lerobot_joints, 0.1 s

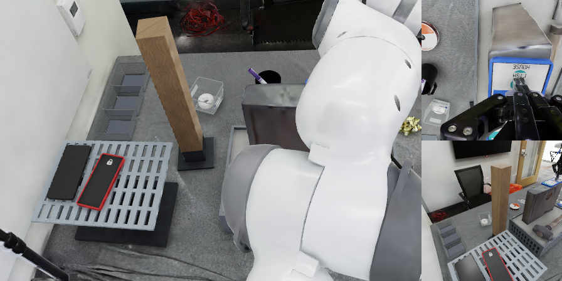R joints 5 18 -28 -89 20 98 -120, 608 -145 373, -3 23 -97, -100 -4 2, 1. Camera -10 4 1066, 55 21 -81, 13 -98 -16
{"j1.pos": 5.3, "j2.pos": 18.3, "j3.pos": -27.8, "j4.pos": -88.7, "j5.pos": 20.4, "j6.pos": 98.2, "j7.pos": -120.1, "grip.pos": 1}

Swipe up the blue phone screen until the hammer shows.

{"j1.pos": 9.5, "j2.pos": 14.5, "j3.pos": -27.3, "j4.pos": -95.4, "j5.pos": 19.1, "j6.pos": 103.7, "j7.pos": -115.6, "grip.pos": 0}
